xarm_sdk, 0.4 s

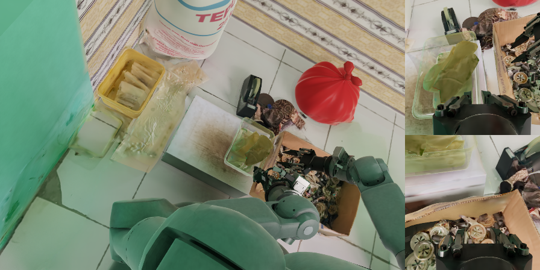R 510 -37 70, 3 56 -83, 100 -6 0, 45. L 377 51 157, 51 20 -83, 8 -98 -19, 17. Camera -8 312 1034, 39 -6 -92, 50 -83 26
right.set_servo_cartesian([509.9, -36.8, 69.8, -179.8, -34.3, 86.5])
right.set_gripper_position(398)
left.set_servo_cartesian([376.8, 50.8, 157.3, -167.4, -31.2, -2.1])
left.set_gripper_position(153)

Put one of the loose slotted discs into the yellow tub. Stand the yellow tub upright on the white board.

right.set_servo_cartesian([510.0, -36.6, 69.9, -179.8, -34.4, 86.4])
right.set_gripper_position(407)
left.set_servo_cartesian([374.9, 44.4, 194.2, -167.7, -31.9, -2.0])
left.set_gripper_position(165)
